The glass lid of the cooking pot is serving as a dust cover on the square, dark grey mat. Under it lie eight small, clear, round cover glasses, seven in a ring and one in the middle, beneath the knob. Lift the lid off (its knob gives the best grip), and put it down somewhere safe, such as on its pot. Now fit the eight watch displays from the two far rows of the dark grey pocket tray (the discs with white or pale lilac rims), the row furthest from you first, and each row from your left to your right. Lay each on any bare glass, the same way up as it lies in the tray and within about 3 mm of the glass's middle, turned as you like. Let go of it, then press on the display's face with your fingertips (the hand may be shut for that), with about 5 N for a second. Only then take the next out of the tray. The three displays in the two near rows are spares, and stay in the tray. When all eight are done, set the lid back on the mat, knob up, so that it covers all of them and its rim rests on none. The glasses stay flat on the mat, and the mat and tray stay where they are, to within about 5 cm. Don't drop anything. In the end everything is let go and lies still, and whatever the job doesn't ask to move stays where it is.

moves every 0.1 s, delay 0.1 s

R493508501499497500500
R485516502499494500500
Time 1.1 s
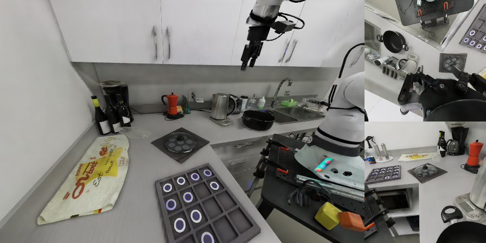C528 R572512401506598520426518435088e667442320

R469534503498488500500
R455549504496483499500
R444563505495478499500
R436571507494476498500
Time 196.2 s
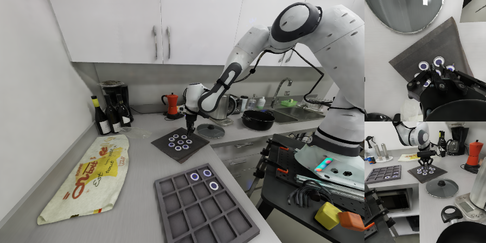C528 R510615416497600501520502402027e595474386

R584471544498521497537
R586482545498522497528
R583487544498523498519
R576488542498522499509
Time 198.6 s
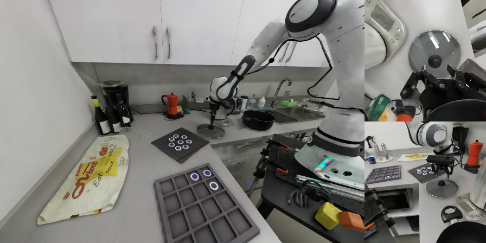C528 R555611449499600500474500403069e614464392

hold
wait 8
R498510501
R497519503
R497524503
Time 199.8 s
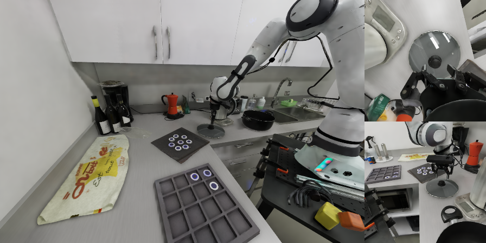C528 R556611449500600500475500403069e614464392

R496527504
R494524506
R493520507
R493513508
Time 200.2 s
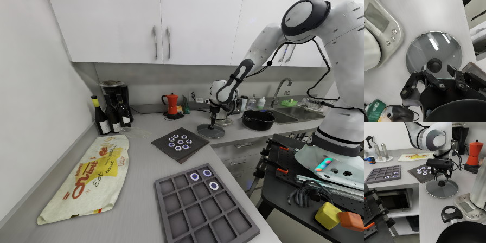C528 R557617448501600498474498403069e613467394

R494508508
R496503507
R497500504
R498500504502500501460
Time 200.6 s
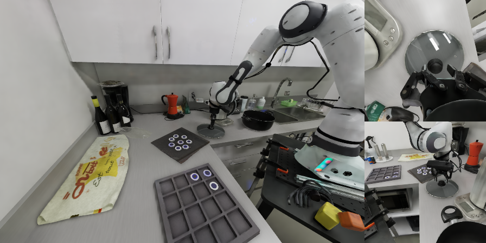C528 R556618448500600498474498403069e612468395

R498500504502500501460
R498500504502500501460
R498500504501500501460
R498500503501500501460
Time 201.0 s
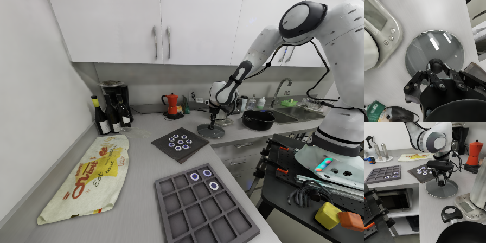C528 R556618448500600498474498403045e612468395

R498500503501500500460
R498500503501500500460
R498500503501500500460
R498500503
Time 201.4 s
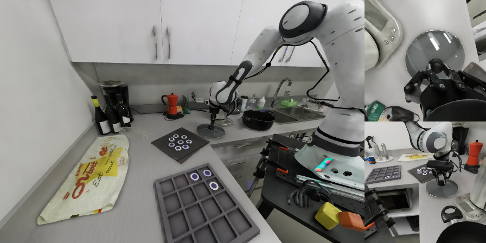C528 R556618449500600498474498403043e612468395

R498500503
R498500503
R498500502
R500493501
R501486499
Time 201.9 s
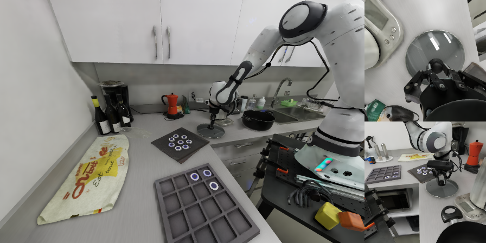C528 R556618449500600499475499403043e612468395

R501470498
R501455498
R481448486
R463445472
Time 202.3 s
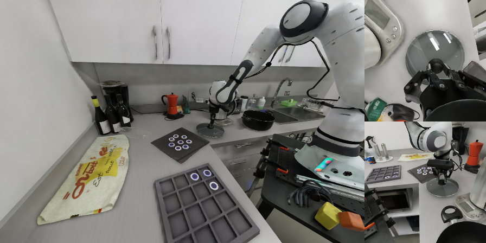C528 R555615450500600500475500403043e612467394

R444455456
R431467447
R425477444
R423483446
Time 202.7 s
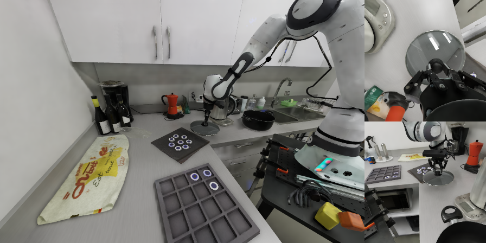C528 R538607439498600500475500403043e609464388

R424487451
R423489456
R426491460
R427492463
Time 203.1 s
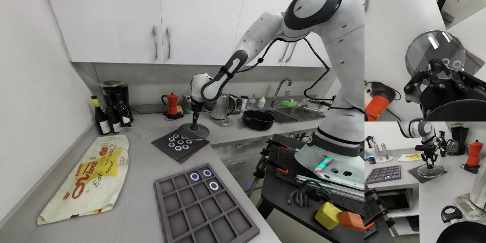C528 R513605421499600500475500403043e598468381

R438494469
R448496475
R464502484
R477506491
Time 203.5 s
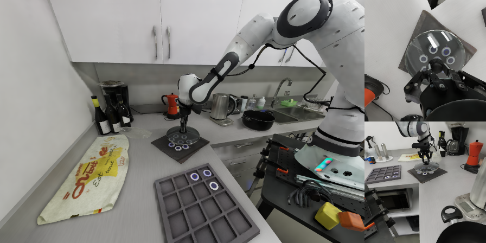C528 R497606412498600500475500403043e590473379

R488507497
R494506500
R497502501
R498498501
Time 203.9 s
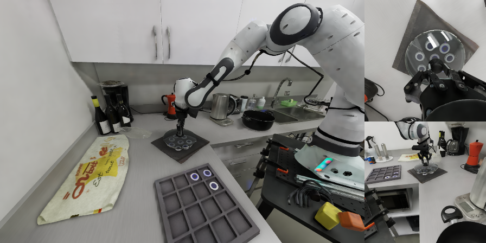C528 R493611410499600500474499403043e587478379

R498493500
R498490500
R498488500
R498488500
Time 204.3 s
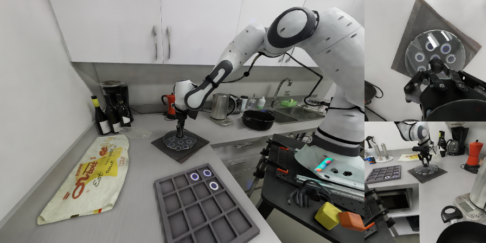C528 R493613410499600499474499403043e586480380

R498488499
R500489499
R501491498
R502493498
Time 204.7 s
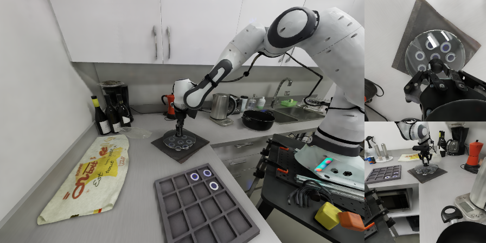C528 R492611410499600500475500403043e586480379

R503495498
R504496499
R503498499
R503499499
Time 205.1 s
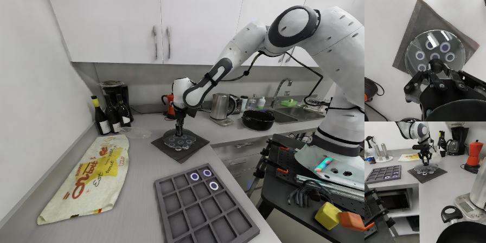C528 R492610410500600500475500403043e586480379

R503500498
R503500497
R502500497
R502500498
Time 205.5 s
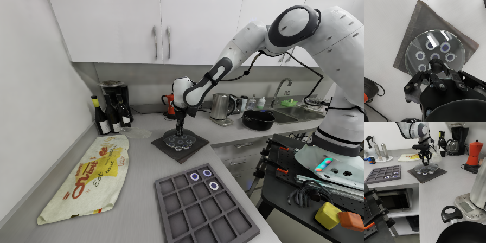C528 R493610410501600499474500403043e586479379

hold
hold
hold
hold
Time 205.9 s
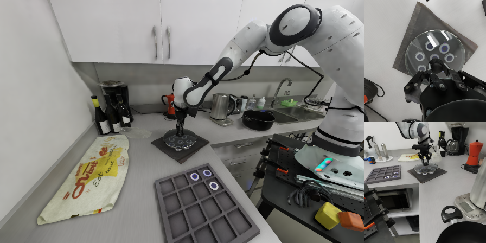C528 R493610410501600499474499403043e586479379

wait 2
R498507500
R497514499
R497519499
R496523499
R495523499
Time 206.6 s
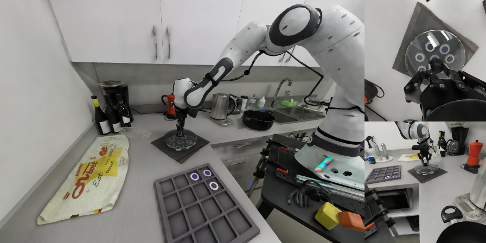C528 R494611409501600499474500403043e586479379

R494522500
R494519501
R493516502
R493512503
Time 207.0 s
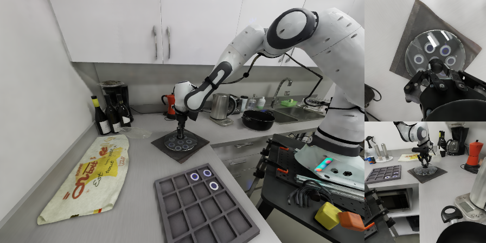C528 R495615409501600499474499403043e585481379

R492510503
R492509503
R492508502
R492509502
R492508502
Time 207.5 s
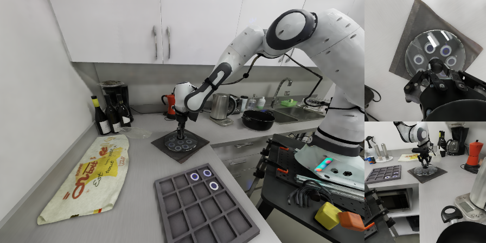C528 R494616409501600499474499403043e585482379

R493507503
R495504503
R497501502
R498501502
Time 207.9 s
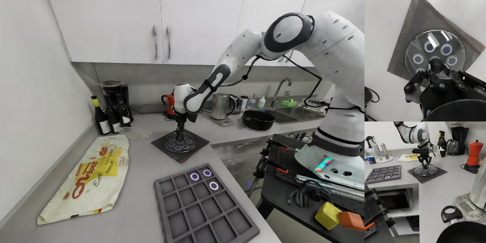C528 R493617409500600499474499403043e584483379

R498501502
hold
hold
R500501501501499500526
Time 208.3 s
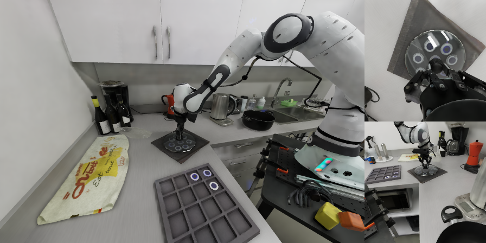C528 R493617409500600499474499403043e584484379

R500501501501500500526
R500501501501500500526
R504504499500500500519
R509508496499500499509
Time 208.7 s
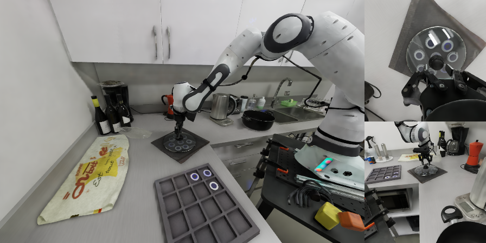C528 R490616411499600500475500403064e584484379

R510509495
R509507495
R507504497
R504500499
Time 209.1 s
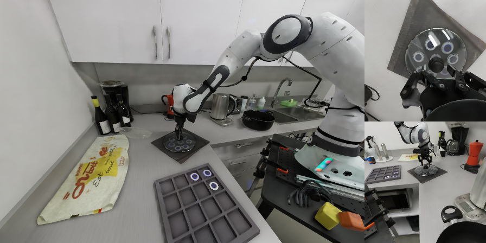C528 R492618410500600500475500403068e583484379

R502498500
R501497501
R501497500
R501489500500500500520
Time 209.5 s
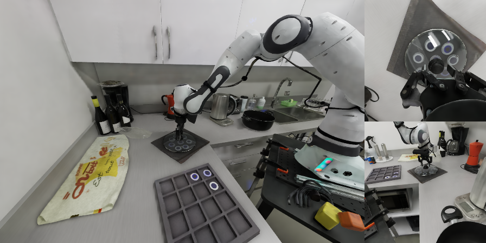C528 R492619410500600499475499403068e584484380

R501481499500500500520
R501466498500500499517
R502453497500500499508
R505450496
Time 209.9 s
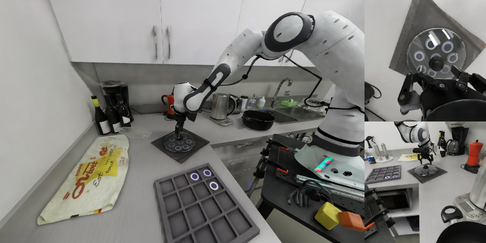C528 R491614410498600500475500403088e585482379

R507452495
R509463495498501497500
R509473494497501497500
R508482493497501498500
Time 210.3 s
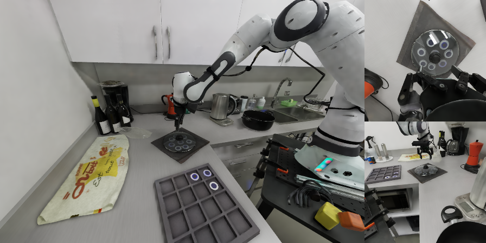C528 R491601411498600502475502403088e588475377

R506488492497501498500
R505492492497501498500
R505494492497500498500
R504495492497500498500
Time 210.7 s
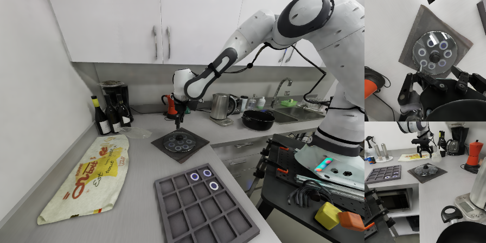C528 R492599411498600502475502403088e589473377

R504495493497500498500
R504495493497501498500
R504495493497501498500
R503495494497501499500
R501496496
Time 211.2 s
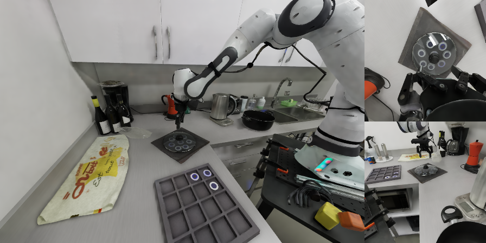C528 R492598410500600501474501403088e590473377

R501498498
hold
hold
hold
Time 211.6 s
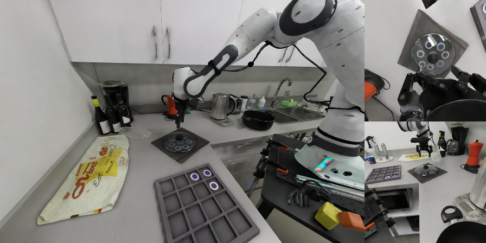C528 R493597409500600500473500404088e590472376

hold
hold
hold
hold
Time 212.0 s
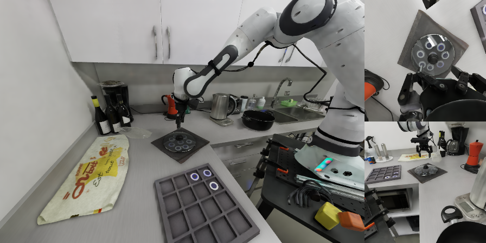C528 R493598409500600499474499403088e590472377

hold
hold
hold
hold
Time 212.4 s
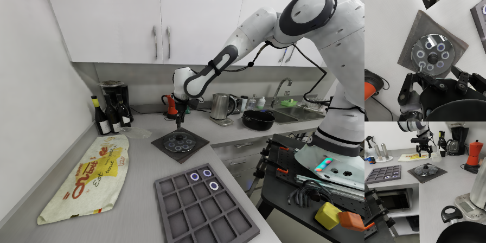C528 R493598409500600499474499403088e590472377

hold
hold
hold
hold
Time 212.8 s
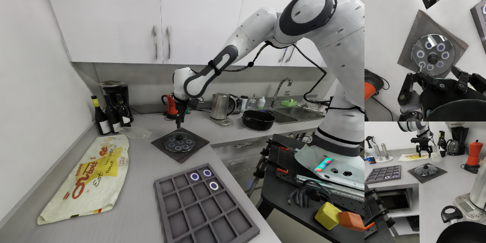C528 R493598409500600499474499403088e590472377

hold
hold
hold
hold
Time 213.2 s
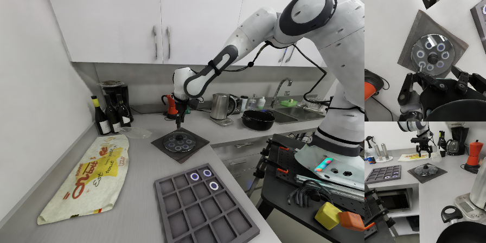C528 R493598409500600499474499403088e590472377

done
